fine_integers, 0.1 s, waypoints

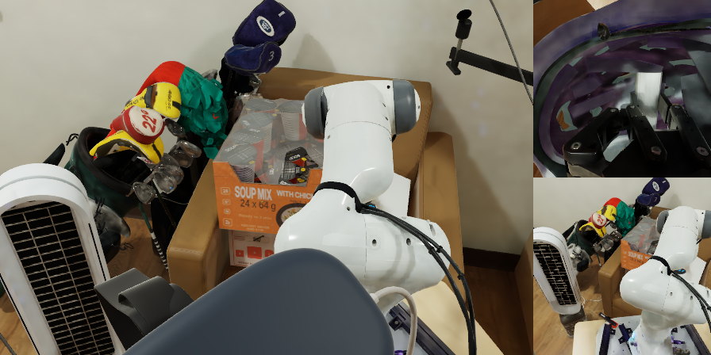R 279 -250 -174, -12 -6 -99, 14 99 -8, 31. Camera -429 326 1045, 70 -28 -66, -38 -93 0
27914,-24988,-17406,-2202,-30135,1116,3086

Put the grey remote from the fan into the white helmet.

28049,-25330,-17650,-2438,-30151,1231,19
